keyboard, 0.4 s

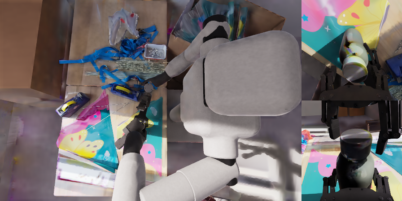R -71 996 -6, -24 14 -96, -97 0 25, 67. L -72 922 -11, 0 100 0, -67 0 74, 72. Camera 1126, 0 99 17, 100 0 0

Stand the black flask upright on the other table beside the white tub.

R> x41 L> a2 r41 s13 q3
